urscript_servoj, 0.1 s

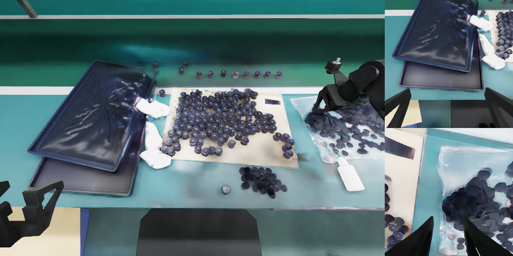R joints -22 47 22 -88 -53 -4 86, 540 -385 78, 15 7 -99, 16 -99 -4, 40. L joints -30 -2 55 146 51 -25 -85, 277 323 200, 71 0 -70, 0 -100 0, 99. Torso joints 78. Base. Camera 218 25 522, 49 1 -87, 0 -100 -1
servoj([-0.3913, 0.8219, 0.3781, -1.5423, -0.9187, -0.0713, 1.4977]) # right
rq_move(153) # right
servoj([-0.5213, -0.0325, 0.9651, 2.5559, 0.8879, -0.4400, -1.4750]) # left
rq_move(2) # left
set_torso([0.078])
set_base([0.000, 0.000, 0.0000])

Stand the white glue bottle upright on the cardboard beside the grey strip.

servoj([-0.3587, 0.8640, 0.3802, -1.5845, -0.9419, -0.1083, 1.5436]) # right
rq_move(152) # right
set_base([0.000, 0.000, -0.0007])
